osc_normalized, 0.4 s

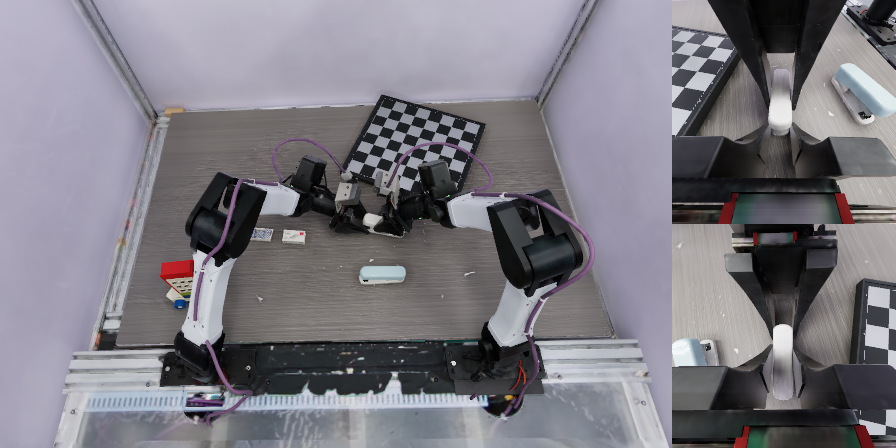R 330 -79 40, 19 84 -51, 97 -23 -2, 29. L 337 -51 19, -23 -93 -27, -97 24 -1, 29. Camera -176 -5 948, 48 3 -87, -1 -100 -4

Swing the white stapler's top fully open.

[-0.039, -0.097, 0.139, 0.108, -0.033, 0.031, 0.44, -0.001, 0.004, 0.000, 0.000, 0.000, 0.000, 0.65]
